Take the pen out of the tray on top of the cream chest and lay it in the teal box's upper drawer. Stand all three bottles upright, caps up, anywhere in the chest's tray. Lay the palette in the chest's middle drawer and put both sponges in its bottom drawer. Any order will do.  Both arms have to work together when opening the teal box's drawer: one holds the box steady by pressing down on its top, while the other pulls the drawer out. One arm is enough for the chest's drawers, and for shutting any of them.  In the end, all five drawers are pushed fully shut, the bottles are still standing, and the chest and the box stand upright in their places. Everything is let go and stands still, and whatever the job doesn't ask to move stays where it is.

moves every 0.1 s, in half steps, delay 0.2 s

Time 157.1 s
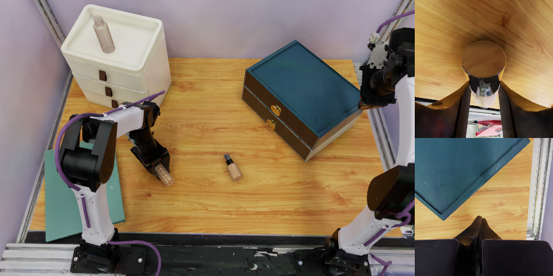C560 R599676379503588547600501493000 L461739357514598483578500563031

L499474503502500499494
L499448503500500500504
L499424503
L499402503
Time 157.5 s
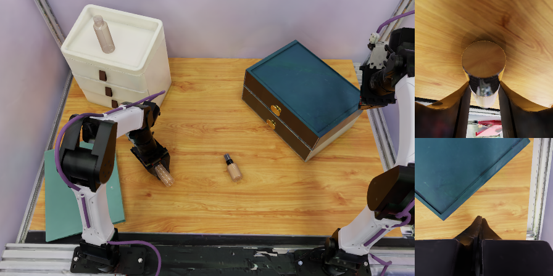C560 R599676379503588547600501493000 L460739357514598483578500563031

L500416500
L499440494
L497466488
L498476489
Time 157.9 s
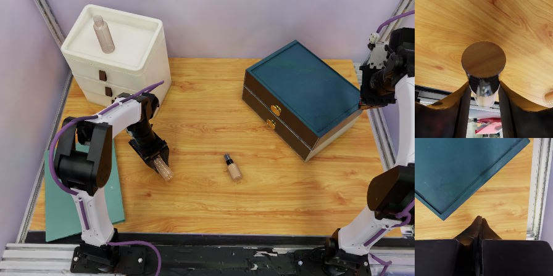C560 R599676379503588547600501493000 L460730359513598485578499563031

L499478494
L501478497
L502480499
L501484502
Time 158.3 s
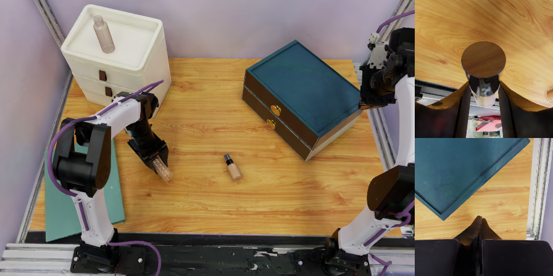C560 R599676379503588547600501493000 L460729358513598483578501563031

L501488502
L501494502
hold
hold
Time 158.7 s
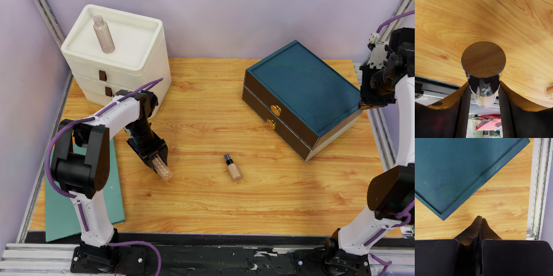C560 R599676379503588547600501493000 L460727358513598483578501563031

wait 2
L490478514515506502500
L476456526531514504500
L463434539544520506500
L454424547551524511500
L447428554552524512500
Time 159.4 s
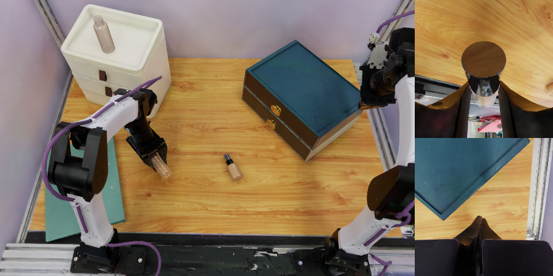C560 R599676379503588547600501493000 L459723358513599489580496560031

L444434558552526515500
L444436561552526515500
L444434565554526516500
L445430571557526516500
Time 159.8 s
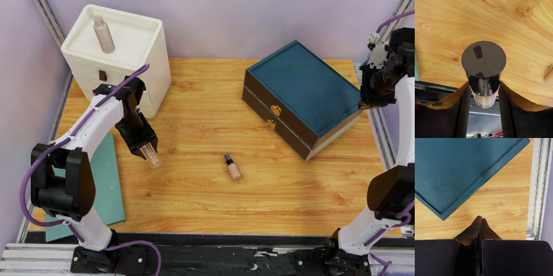C560 R599676379503588547600501493000 L453711363510599510586486549031

L448426575559526515500
L449424581559526515500
L448422584561526514500
L449420588562526516500
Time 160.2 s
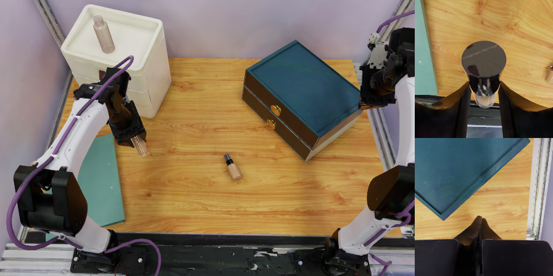C560 R599676379503588547600501493000 L446701368509595530591480535031

L450418590563526515500
L453414591563526515500
L455408594564528512500
L457404597564528512500
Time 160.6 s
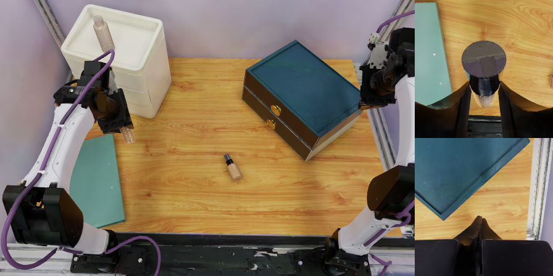C560 R599676379503588547600501493000 L438692374508587549596479521031

L458400599566528511500
L461400600567528513500
L460396598567528513500
L461394600567528513500
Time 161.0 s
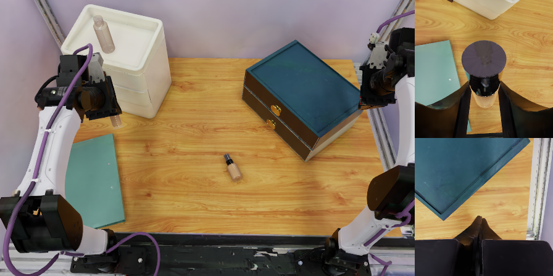C560 R599676379503588547600501493000 L431683382512576564598479506031

L460388602568528512500
L459392605567528513500
L459400608564528512500
L459410612560526513500
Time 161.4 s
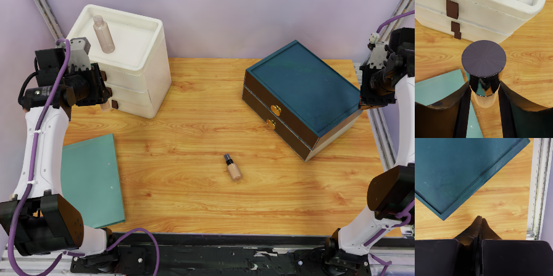C560 R599676379503588547600501493000 L425673390517560578598482492031

L457416613555524513500
L460420614552522512500
L457422613551520513500
L458432615545516512500
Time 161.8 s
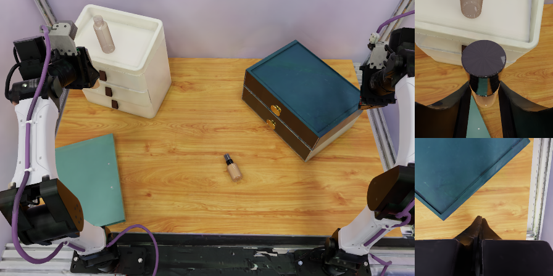C560 R599676379503588547600501493000 L418665401524546586597487480031

L458442615540514511500
L460450617534512509500
L460456614531510509500
L458460611530508510500
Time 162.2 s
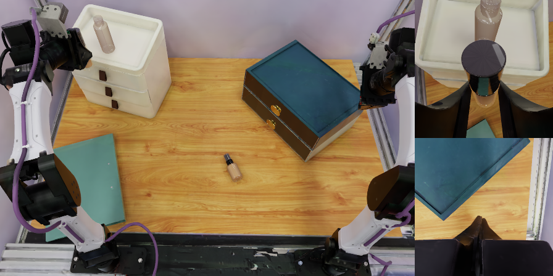C560 R599676379503588547600501493000 L413659415528536589596491473031

L459462608529506508500
L459474605527506509500
L460488602526506508500
L472518583520504506500
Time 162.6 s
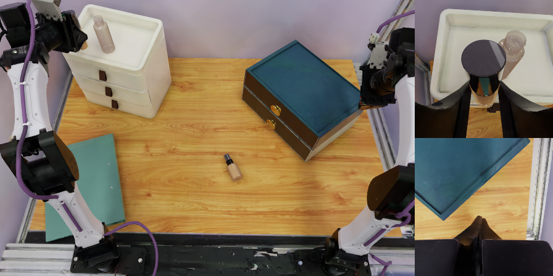C560 R599676379503588547600501493000 L408657430531530590595494469031

L480534566518502506500
L487532551518502506500
L491524543519502507500
L492526540518502506500
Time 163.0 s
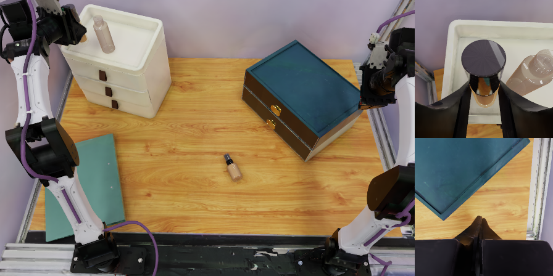C560 R599676379503588547600501493000 L404661439532529590595495468031

L493530537515502505500
L492532536515500505500
L493530535515500505500
L494528532515500505500
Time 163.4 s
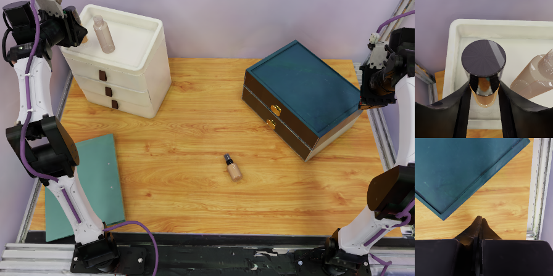C560 R599676379503588547600501493000 L404664440532527591595496468031

L493522530515500505500
L495518529515500505500
L494514528515500505500
L495512526515500505500
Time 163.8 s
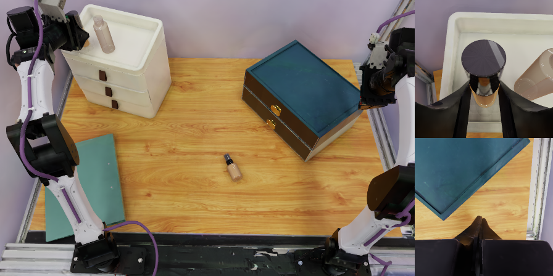C560 R599676379503588547600501493000 L404668441532527591595496468031

L494508525515500505500
L494506525515500505500
L496506524512500504500
L495506522512500504500
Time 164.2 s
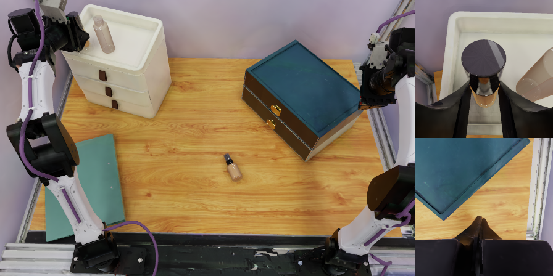C560 R599676379503588547600501493000 L403669442532526591595497468031

L495506522512500504500
L495506522512500504500
L497506518509500504500
L498504515507500503500
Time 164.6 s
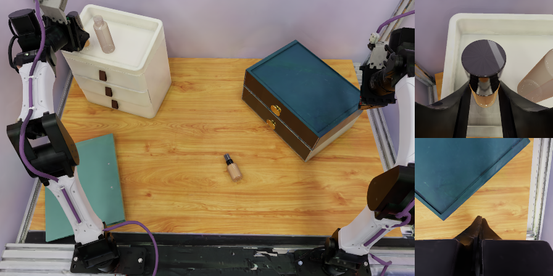C560 R599676379503588547600501493000 L403669442532525592595498468031

L499504510
L500504504
L501504502
L502506499
